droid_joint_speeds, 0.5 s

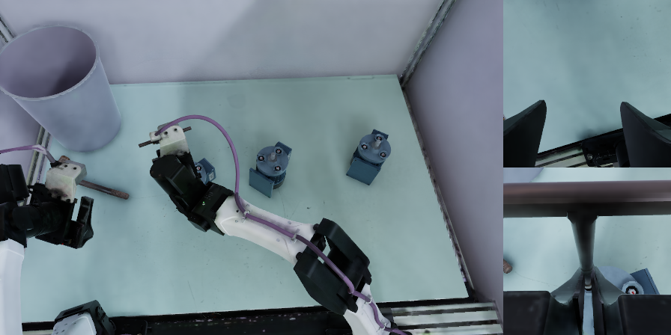R joints 58 123 98 -1 30 14, 376 168 166, 84 41 -37, 44 -90 0, 7. L joints 22 59 59 -66 16 33, 199 355 175, 48 -12 -87, -25 -97 0, 70. Camera -41 -21 926, 47 0 -88, 4 -100 2

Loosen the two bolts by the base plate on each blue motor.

[0.00, 0.00, -0.01, 0.01, 0.00, 0.00, 1.00, 0.00, 0.00, 0.00, 0.00, 0.00, 0.00, 0.22]
